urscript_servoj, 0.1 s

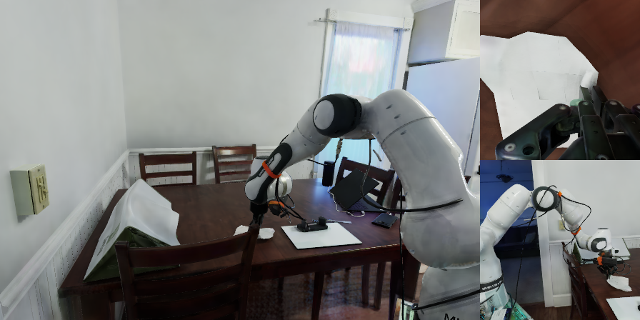R joints -36 45 8 -98 -12 151 -32, 614 -340 46, 11 -9 -99, -22 97 -11, 8. Camera 90 568 598, 55 -81 -22, -82 -57 2
servoj([-0.6260, 0.7895, 0.1374, -1.7073, -0.2124, 2.6366, -0.5630])
rq_move(231)

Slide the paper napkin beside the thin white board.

servoj([-0.6485, 0.7383, 0.1707, -1.8107, -0.1897, 2.5691, -0.5980])
rq_move(253)
